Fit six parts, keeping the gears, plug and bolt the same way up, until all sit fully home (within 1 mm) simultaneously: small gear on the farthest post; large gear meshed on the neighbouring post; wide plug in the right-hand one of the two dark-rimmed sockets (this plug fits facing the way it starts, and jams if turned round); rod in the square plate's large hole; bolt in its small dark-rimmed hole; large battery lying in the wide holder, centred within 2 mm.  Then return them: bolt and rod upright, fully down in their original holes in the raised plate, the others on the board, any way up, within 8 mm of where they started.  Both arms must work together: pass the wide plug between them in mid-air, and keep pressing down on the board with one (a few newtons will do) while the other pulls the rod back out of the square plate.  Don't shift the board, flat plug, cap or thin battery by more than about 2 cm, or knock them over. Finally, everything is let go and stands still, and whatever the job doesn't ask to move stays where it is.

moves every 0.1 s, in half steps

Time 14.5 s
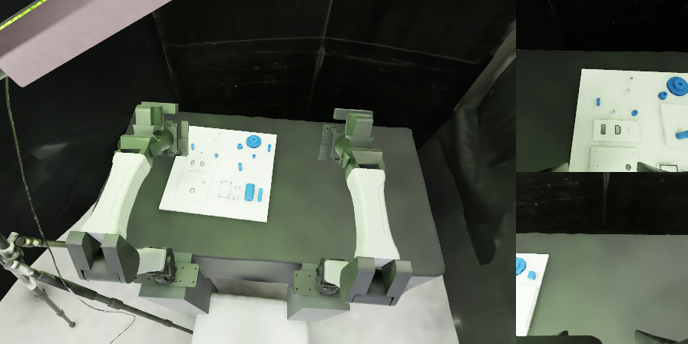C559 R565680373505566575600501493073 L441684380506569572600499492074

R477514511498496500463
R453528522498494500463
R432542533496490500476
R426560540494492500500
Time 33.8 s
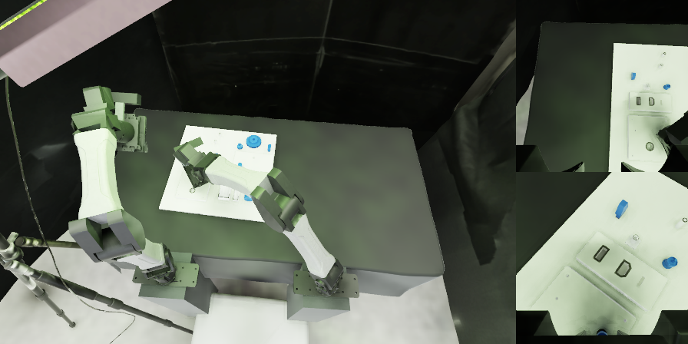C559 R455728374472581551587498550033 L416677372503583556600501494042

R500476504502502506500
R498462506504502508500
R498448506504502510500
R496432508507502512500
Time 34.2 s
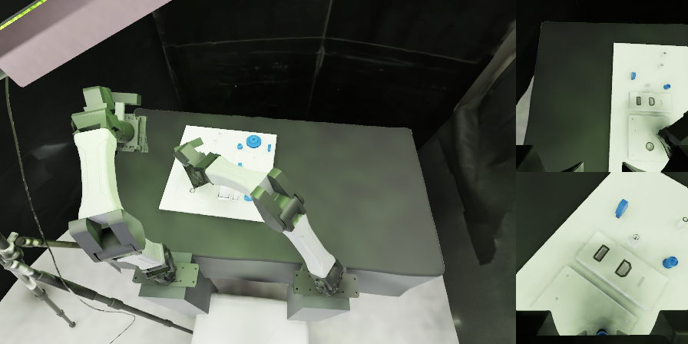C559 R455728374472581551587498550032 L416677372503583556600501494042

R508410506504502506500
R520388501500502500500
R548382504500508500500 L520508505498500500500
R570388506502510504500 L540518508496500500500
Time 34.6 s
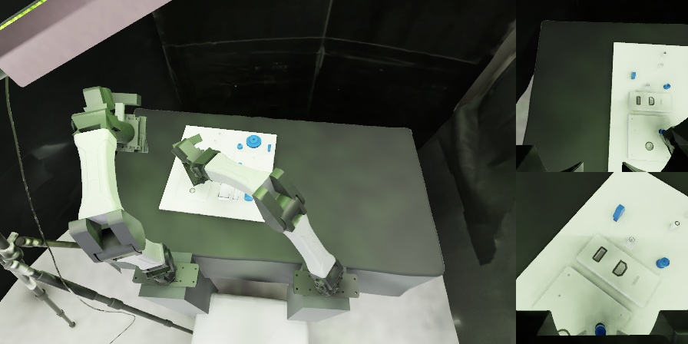C559 R457723374473582551587498549032 L417678372503583555600500495042

R596408507500514502500 L555524513494502500500
R613426508498518502500 L571528520494502500500
R611440508498518500500 L575530524
R604448501498516502500 L578536528496496502500
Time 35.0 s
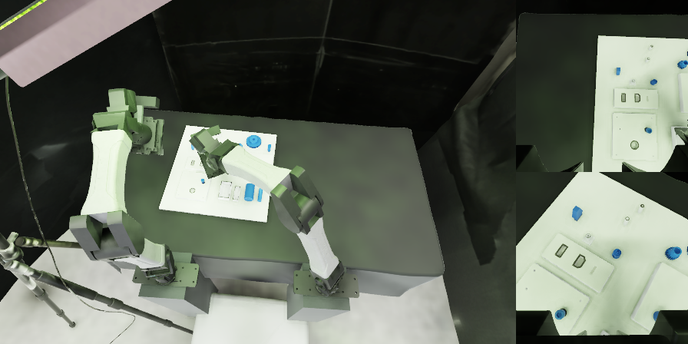C559 R472717377479583552591497541032 L428683373505586551600499491042

R598448499498514502500 L578538528494496502500
R596444499498514504500 L576536532494494502500
R594440503500514506500 L576544536494494502500
R596442501500514506500 L578554536490494502500
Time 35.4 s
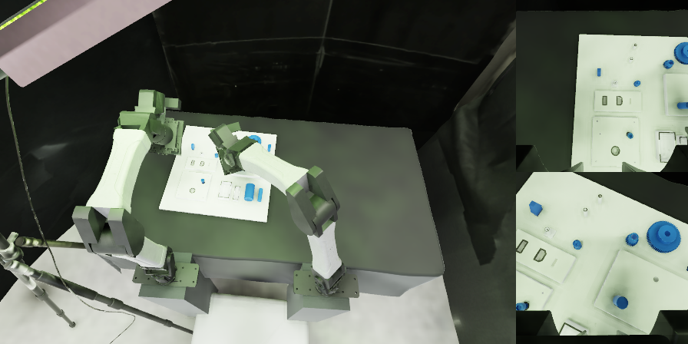C559 R487714378485584553595497532032 L441687375505587549600500491042

R596444497498514506500 L580556532490494502500
R594446495498512506500 L582554532490494502500
R564454491498506504500 L555540527494494502500
R566456489498504504500 L557538527494494502500
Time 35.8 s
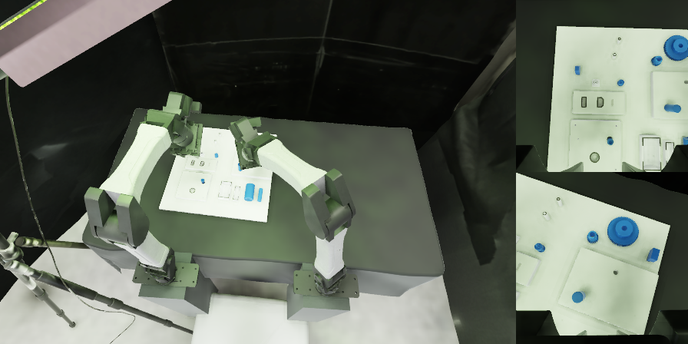C559 R500711381490583554597498523032 L452694378504590544600500491042

R572458488496504502500 L564538529494494502500
R587458486496506502500 L580544532494496502500
R570458489 L568530531
R572456488498504504500 L568522535500498500500
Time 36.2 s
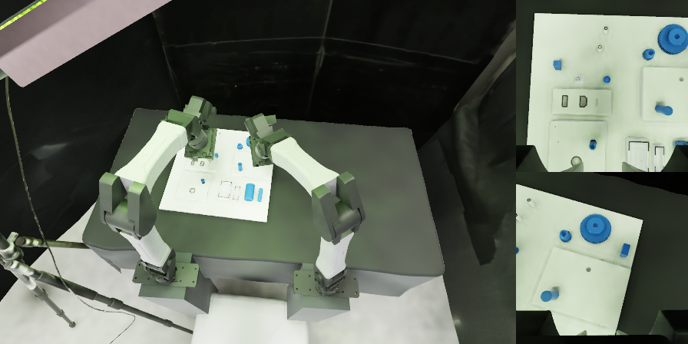C559 R512709382493584554599497516032 L462701378503592539600500491042

R569458487498504504500 L570518541
R581460484496506504500 L584526544500498500500
R595458485496508502500 L594532537
R599456487496510502500 L594528533496500500500
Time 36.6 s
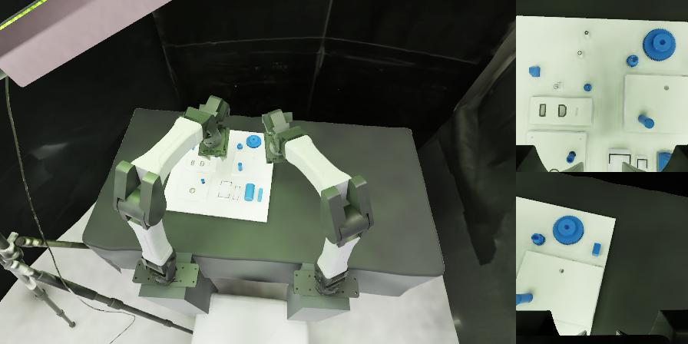C559 R524707383497585553600498509032 L472705382503593537600500492042

R593456485496508502500 L586522530496498500500
R589458482496506502500 L578512528
R587460480496506502500 L567512517494498502500
R581460480496504504500 L558512507490498504500
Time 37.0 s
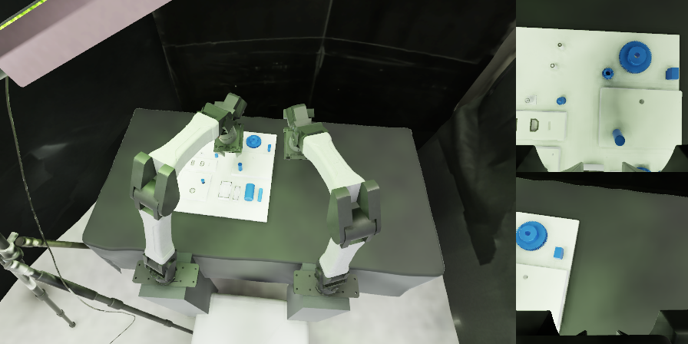C559 R537705385501586552600498502032 L482705387505592538600498492042

R557462479 L542514502490498506500
R545464480498500504500 L528526497490500506500
R535460482 L518534491490500506500
R535458484502498504500 L514538493490500506500
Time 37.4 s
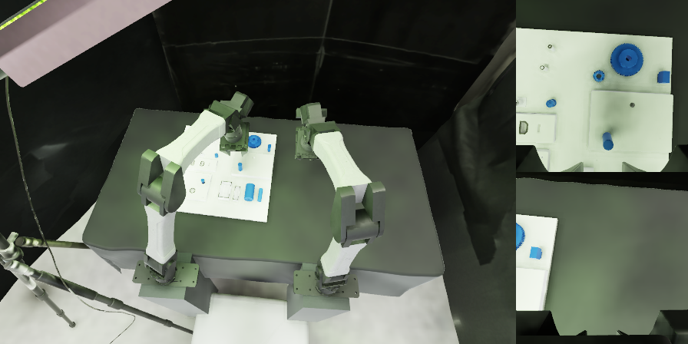C559 R547705384503587549600498497032 L487706388505593537600498493042

R533456486502500504500 L516542493492500506500
R529454489 L516542495492502506500
R521452489504498504500 L518542495492502506500
R518450491506498504500 L518542497494504506500
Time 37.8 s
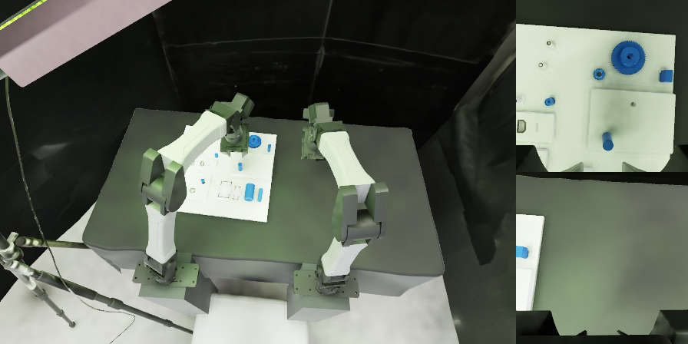C559 R552706384505588547600498495032 L487707388504593536600498494042

R516448493506498504500 L518544497494504506500
R518446495508498504500 L518542499494504506500
R516446497508498504500 L520542499496502506500
R512446497508498504500 L518538501496502504500
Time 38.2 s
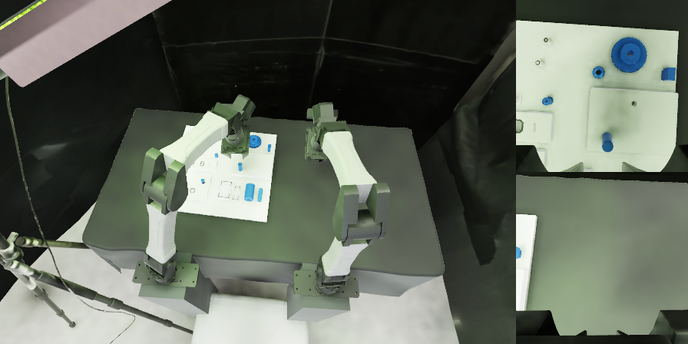C559 R555706383505589546600497493032 L488709388503594535600499494042

R504446498508496504500 L518534501496502504500
R500448498508496504500 L516532501496504504500
R500450498508496504500 L516530501496504504500
R500452496508496504500 L516530501496504504500
